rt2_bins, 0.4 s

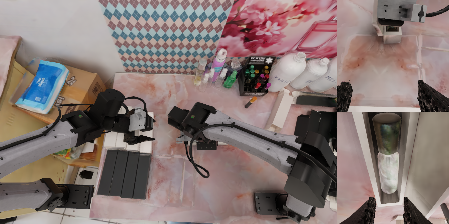R 223 -144 70, 12 -38 -92, 99 3 12, 30. L 230 74 122, 2 -80 -60, -100 -3 1, 66. Camera 63 2 728, 36 2 -93, 3 -100 -1

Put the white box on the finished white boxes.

0 130 130 141 178 150 128 200 128 128 128 128 128 128 76
